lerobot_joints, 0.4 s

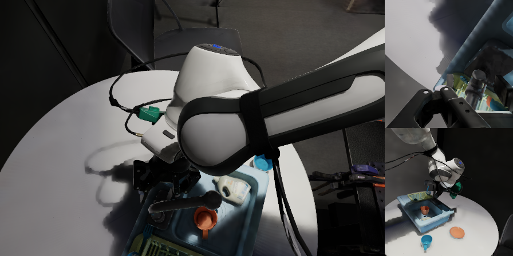R joints -19 38 16 -96 41 140 -139, 739 26 157, 29 53 -80, -91 -11 -40, 52. Camera 652 127 721, 4 -45 -89, -100 -10 0
{"j1.pos": -18.8, "j2.pos": 37.6, "j3.pos": 15.9, "j4.pos": -95.8, "j5.pos": 40.8, "j6.pos": 139.8, "j7.pos": -139.4, "grip.pos": 62}

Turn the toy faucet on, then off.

{"j1.pos": -18.2, "j2.pos": 37.9, "j3.pos": 15.5, "j4.pos": -93.4, "j5.pos": 39.4, "j6.pos": 138.4, "j7.pos": -137.0, "grip.pos": 61}
